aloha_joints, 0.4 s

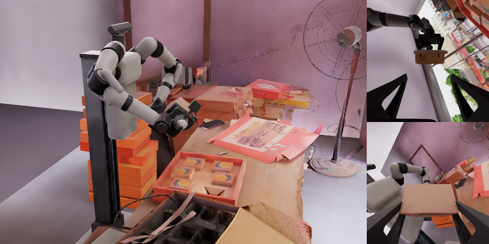R joints -53 65 -72 -96 87 7 -90, 344 -101 283, -26 94 22, 68 34 -65, 79. L joints -37 55 -114 -117 -121 72 6, 236 4 230, 64 -71 29, 69 35 -64, 88. Camera 906 -1661 824, -32 88 -34, 94 34 0
[-0.653, 0.963, -1.982, -2.037, -2.111, 1.264, 0.107, 0.98, -0.919, 1.137, -1.259, -1.669, 1.517, 0.128, -1.575, 0.88]

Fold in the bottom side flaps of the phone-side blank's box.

[-0.668, 0.932, -1.963, -2.037, -2.111, 1.237, 0.074, 1.00, -0.886, 1.151, -1.212, -1.688, 1.501, 0.150, -1.573, 0.85]
